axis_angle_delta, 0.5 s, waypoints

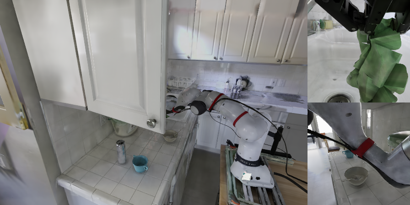R 633 -632 271, -4 -79 -61, -100 3 2, 27. Camera 258 868 956, 32 -87 -37, -94 -35 0

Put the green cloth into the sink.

position: -2.8 -0.7 -8.0; rotation: 0.87 -0.42 -0.25 16.0; gripper: 0.0
